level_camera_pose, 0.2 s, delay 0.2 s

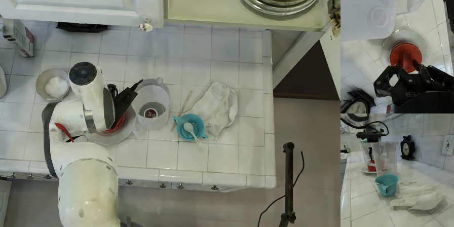R -229 1075 313, -4 100 1, -53 -1 -85, 50. Camera 1378, 0 96 27, 100 0 0
R443769328496600501447499415050

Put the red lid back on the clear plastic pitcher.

R443769328497600502447500415050
